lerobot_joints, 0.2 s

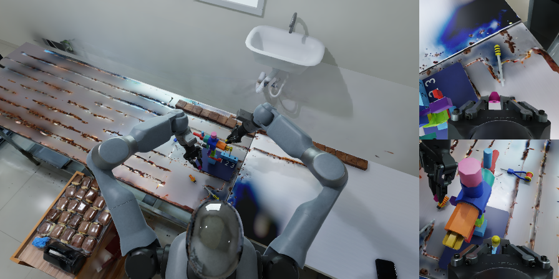R joints -126 -60 90 71 65 -26 -58, 597 -43 157, 7 49 -87, 100 -10 3, 14. L joints 118 63 -73 -80 -51 -23 69, 470 84 102, -24 -33 -91, -65 76 -10, 20. Camera -125 12 1229, 56 2 -83, 7 -100 2
{"right_j1.pos": -126.2, "right_j2.pos": -60.2, "right_j3.pos": 90.3, "right_j4.pos": 70.6, "right_j5.pos": 65.3, "right_j6.pos": -25.6, "right_j7.pos": -57.6, "right_grip.pos": 13, "left_j1.pos": 118.4, "left_j2.pos": 62.6, "left_j3.pos": -73.5, "left_j4.pos": -79.9, "left_j5.pos": -51.3, "left_j6.pos": -23.2, "left_j7.pos": 68.9, "left_grip.pos": 19}

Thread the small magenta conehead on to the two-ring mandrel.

{"right_j1.pos": -126.7, "right_j2.pos": -60.2, "right_j3.pos": 90.4, "right_j4.pos": 70.5, "right_j5.pos": 65.9, "right_j6.pos": -25.7, "right_j7.pos": -57.0, "right_grip.pos": 0, "left_j1.pos": 118.4, "left_j2.pos": 62.6, "left_j3.pos": -73.5, "left_j4.pos": -79.9, "left_j5.pos": -51.3, "left_j6.pos": -23.2, "left_j7.pos": 68.9, "left_grip.pos": 7}
